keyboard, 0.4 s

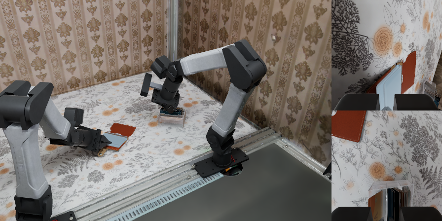R 23 680 1035, -27 89 37, 14 -35 93, 8. L -211 740 908, 33 63 70, 26 -78 57, 0. Camera 762, 0 55 84, 100 0 0

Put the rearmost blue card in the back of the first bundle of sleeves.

R> f1 w1 x8
